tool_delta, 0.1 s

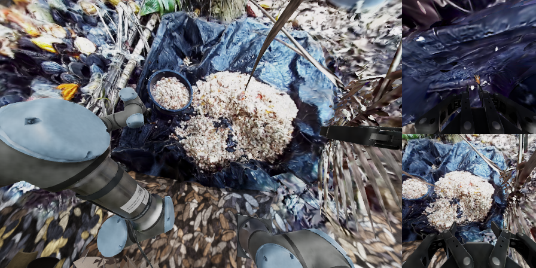R 316 269 102, 5 87 49, 99 3 -15, 88. L -443 727 404, -16 99 5, 37 2 93, 26. Camera 803, -6 93 37, 100 7 0

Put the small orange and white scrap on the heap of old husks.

L500508518501502493501
